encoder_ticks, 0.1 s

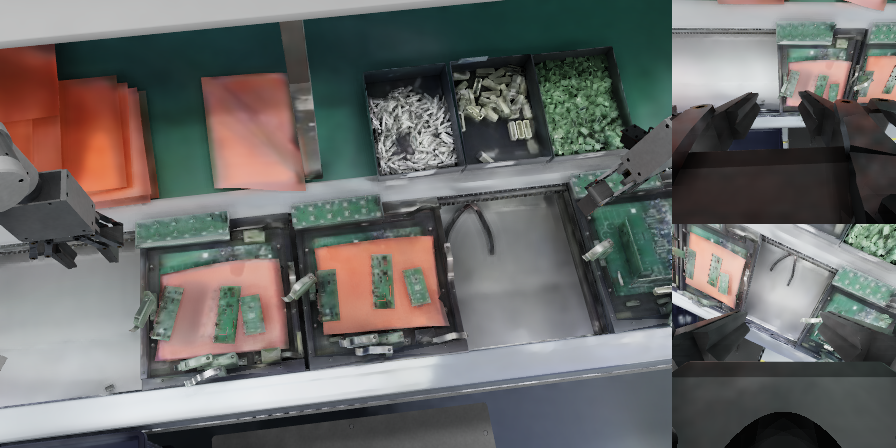R joints 125 -54 -88 -97 60 122 11, 401 -390 364, 0 19 -98, 39 -90 -18, 74. L joints 49 78 -68 -109 -44 131 -64, 392 351 375, 0 -2 -100, 2 -100 2, 46. Camera 18 53 1238, 40 -5 -91, -12 -99 0
3469,1435,1047,947,2731,3438,2178,74,2602,2932,1275,813,1545,3536,1324,46

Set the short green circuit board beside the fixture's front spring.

3435,1412,1022,967,2746,3345,2056,74,2589,2979,1362,851,1569,3487,1277,48
